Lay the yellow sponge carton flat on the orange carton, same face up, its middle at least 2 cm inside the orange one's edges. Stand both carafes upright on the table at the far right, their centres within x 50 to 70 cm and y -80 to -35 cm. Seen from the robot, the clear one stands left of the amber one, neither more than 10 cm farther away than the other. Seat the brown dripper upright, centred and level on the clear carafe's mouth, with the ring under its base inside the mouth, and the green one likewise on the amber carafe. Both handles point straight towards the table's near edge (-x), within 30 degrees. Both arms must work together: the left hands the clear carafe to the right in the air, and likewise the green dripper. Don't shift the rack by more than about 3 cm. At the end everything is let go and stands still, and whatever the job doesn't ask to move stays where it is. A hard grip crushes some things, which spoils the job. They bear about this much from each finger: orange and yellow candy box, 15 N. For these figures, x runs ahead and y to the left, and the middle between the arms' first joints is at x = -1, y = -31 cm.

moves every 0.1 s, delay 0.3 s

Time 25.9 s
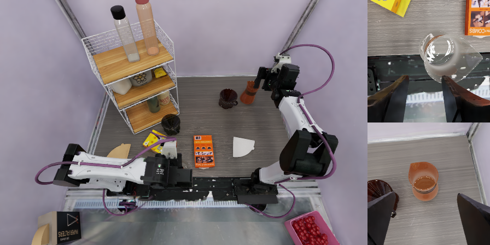C560 R602656397507541591600501492086 L487676293506583555600495497044

R499494497
R499493498
R500492499
R500494499
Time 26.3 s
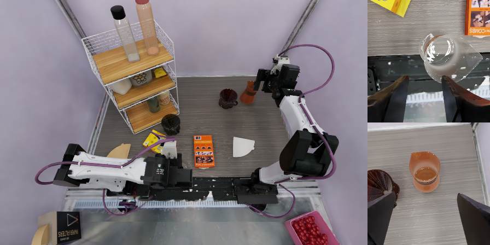C560 R601658395505547588600501493086 L487676293506583555600495497044

R500496499
R500498499
hold
hold
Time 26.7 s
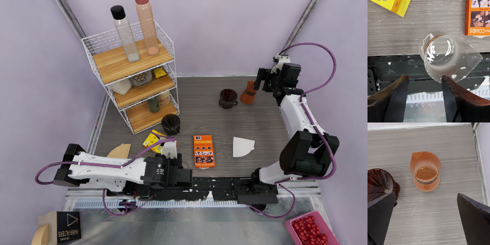C560 R601657395504548588600501494086 L487676293506583555600495497044

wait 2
R495499495502498500500 L499504501
R489500490502496501500 L499508502
R479500480504493501500 L499514505
R470505472504490502500 L499519507
R466509470504489502500 L498522509
